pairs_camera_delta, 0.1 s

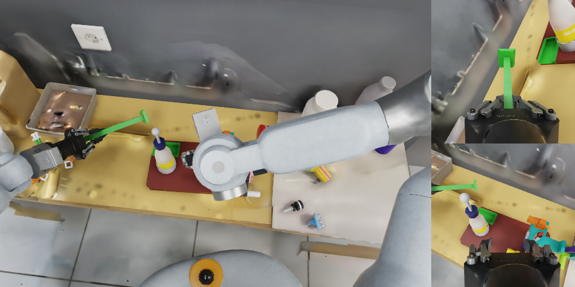R -36 23 842, -17 -2 99, 95 -28 15, 60. L -339 -34 1025, 49 -35 80, 32 92 21, 16. Camera 991, 0 -46 -89

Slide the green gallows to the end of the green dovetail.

R: position x=+0 y=+0 z=+0 rotation rx=+0.0 ry=+0.0 rz=+0.0 grip=+1 | L: position x=+4 y=-11 z=-9 rotation rx=+5.2 ry=-2.4 rz=+7.9 grip=-16
